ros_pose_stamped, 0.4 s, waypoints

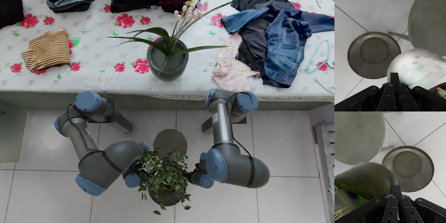R -415 -128 -222, 1 30 -95, -64 -73 -24, 0. L -414 106 -222, 1 -29 -96, 63 -74 23, 0. Camera -276 8 1126, 24 -1 -97, 0 -100 1
right_pose: {position: {x: -0.4146, y: -0.1279, z: -0.2223}, orientation: {x: -0.928, y: 0.339, z: 0.048, w: 0.145}}
right_gripper: {position: 0.0000}
left_pose: {position: {x: -0.4138, y: 0.1062, z: -0.2222}, orientation: {x: 0.931, y: 0.334, z: -0.047, w: 0.138}}
left_gripper: {position: 0.0002}

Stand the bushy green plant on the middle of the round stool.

right_pose: {position: {x: -0.3894, y: -0.1258, z: -0.2151}, orientation: {x: -0.927, y: 0.340, z: 0.053, w: 0.148}}
left_pose: {position: {x: -0.3902, y: 0.0976, z: -0.2131}, orientation: {x: 0.929, y: 0.336, z: -0.054, w: 0.145}}
left_gripper: {position: 0.0000}
